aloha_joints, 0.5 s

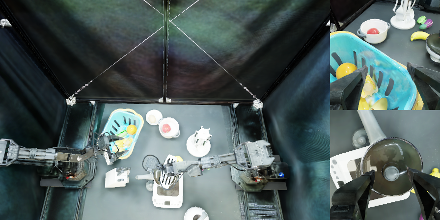R joints 6 14 6 -7 54 27, -34 -2 100, 6 28 -96, 96 -28 -2, 51. L joints 7 -44 78 -51 -21 43, 99 203 155, 38 -86 -34, -91 -41 2, 63. Camera -233 3 1240, 44 0 -90, 1 -100 1
[0.122, -0.762, 1.359, -0.896, -0.363, 0.754, 1.00, 0.099, 0.247, 0.100, -0.116, 0.937, 0.464, 0.81]

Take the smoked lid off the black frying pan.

[0.122, -0.762, 1.359, -0.896, -0.363, 0.754, 1.00, 0.098, 0.260, 0.107, -0.111, 0.942, 0.455, 0.28]
